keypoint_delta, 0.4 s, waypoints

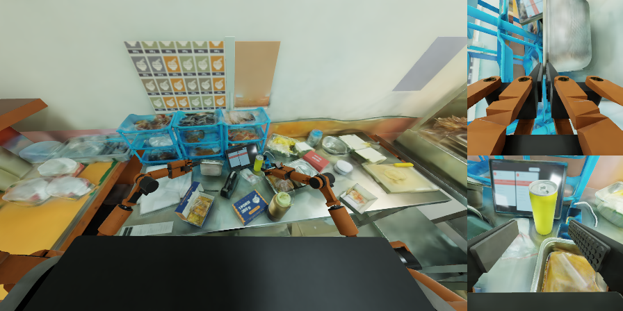R 215 659 524, -41 57 71, 87 0 49, 71. L -231 647 540, 51 50 70, -4 83 -56, 4. Base. Camera 771, 0 73 69, 100 -1 0

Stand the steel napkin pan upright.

R500500500496500498504500502 L495531464502454530501457516 B500500500
